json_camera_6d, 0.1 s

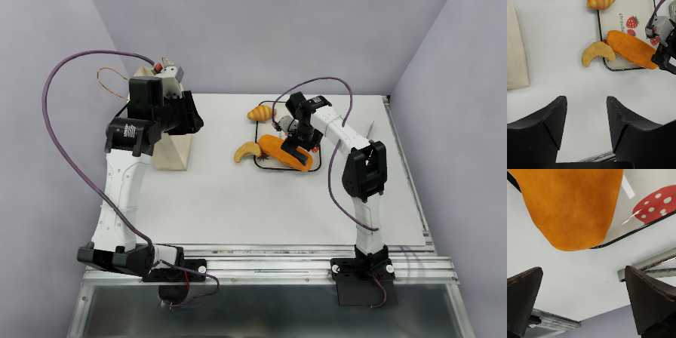R 205 -58 1029, 3 41 91, 56 -76 33, 87. L -166 -128 760, 30 -37 88, 95 1 -32, 40. Camera 963, 1 -50 -87
{"right": {"position": [0.205, -0.058, 1.029], "rotation": [-0.831, -0.495, 0.254, 0.556, -0.764, 0.328], "gripper": 0.087}, "left": {"position": [-0.166, -0.128, 0.760], "rotation": [-0.109, -0.930, -0.351, 0.948, 0.009, -0.317], "gripper": 0.040}}

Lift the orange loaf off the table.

{"right": {"position": [0.205, -0.057, 1.031], "rotation": [-0.829, -0.497, 0.256, 0.558, -0.762, 0.329], "gripper": 0.087}, "left": {"position": [-0.166, -0.128, 0.760], "rotation": [-0.109, -0.930, -0.351, 0.948, 0.009, -0.317], "gripper": 0.040}}
